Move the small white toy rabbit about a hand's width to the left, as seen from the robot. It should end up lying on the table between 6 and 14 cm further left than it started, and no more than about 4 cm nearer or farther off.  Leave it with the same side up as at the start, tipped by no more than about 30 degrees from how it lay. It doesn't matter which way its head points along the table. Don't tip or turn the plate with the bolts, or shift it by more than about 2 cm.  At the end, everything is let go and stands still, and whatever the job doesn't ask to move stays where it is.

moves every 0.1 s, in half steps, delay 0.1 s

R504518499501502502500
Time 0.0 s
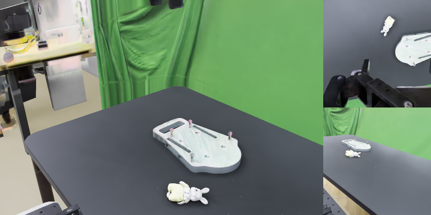C527 R500519374516599498464508593088e423451276

R506538500501506502500
R515588500501512504500
R521632502504520507500
R522664504505524509500
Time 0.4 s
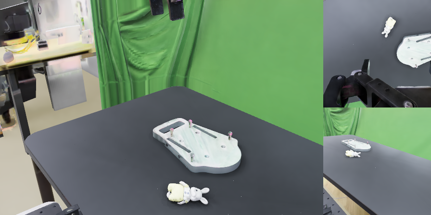C527 R501526374515599497466508594088e424451277

R523680501505526511500
R521682502505528511500
R520680504505528511500
R516678505505528511500
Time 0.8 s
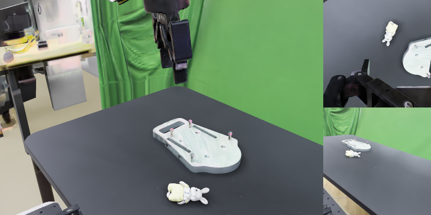C527 R504552373510599497477505597088e431449283

R515678508505528511500
R513678508506530513500
R514680510504530513500
R514666510504526511500
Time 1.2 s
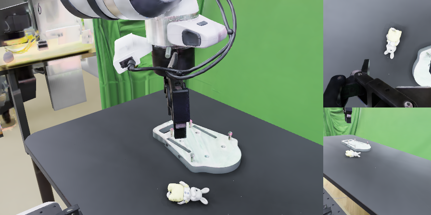C527 R506578372505600499491502600088e444447294

R510652512503522510500
R507616515503516510500
R505584515502514508500
R509546516503510503500
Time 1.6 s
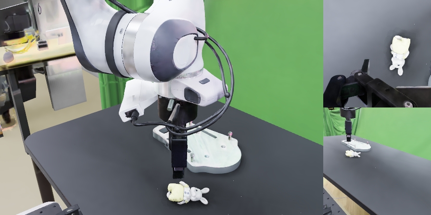C527 R506599372501600499500501600088e463449305

R513520515503506501500
R512506513
R514500510
R513500508
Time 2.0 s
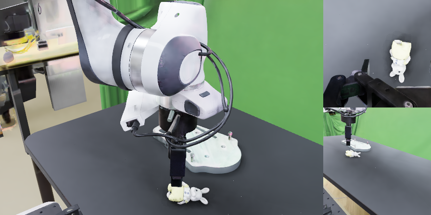C527 R506603372499600499502501600088e469451308

R511500507
R510502505
R508504504
R505504503
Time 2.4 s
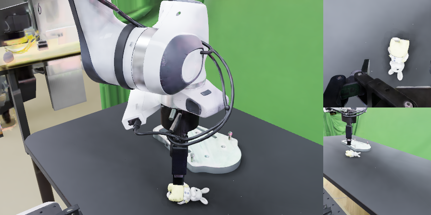C527 R507603373500600500503500600088e469451308

hold
hold
hold
hold
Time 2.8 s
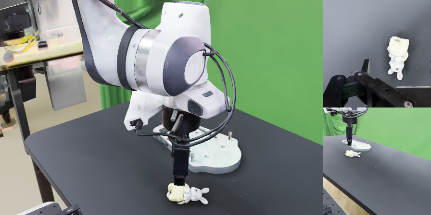C527 R508603374499600500504500600088e471451308

hold
R500526506
R500554513
R497582518
R494596521
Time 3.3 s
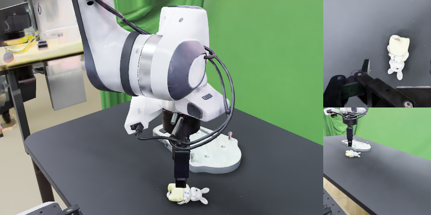C527 R509606374501600500503500600088e474453310

R493580519
R495564516
R498548513
R499528511
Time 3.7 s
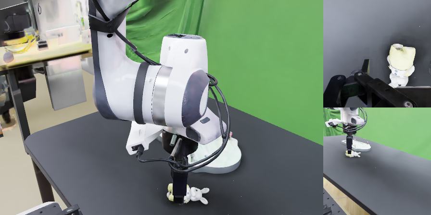C527 R508618375499600500504500600088e483459317

R499516509
R499506509499500498460
R500502506499500498460
R500498506499500498460
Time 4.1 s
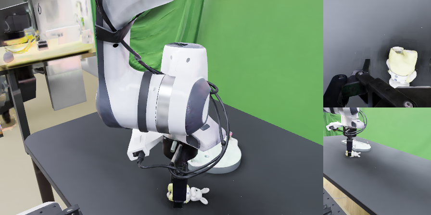C527 R508621376499600500504500600081e486461319

R499498504499500498460
R499498503499500498460
R497498503499500498460
R497498503500500500460
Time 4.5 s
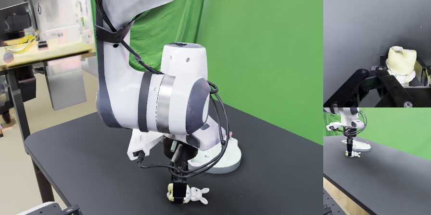C527 R508621376499600500504500600041e485461320

R499498503500500500464
R499498503500500500464
R499498503500500500464
R498484501
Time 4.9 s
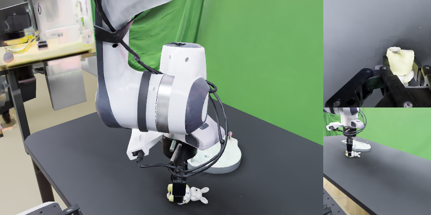C527 R508621376500600500504500600036e485461320

R498468501
R495454506
R492442507
R493450498
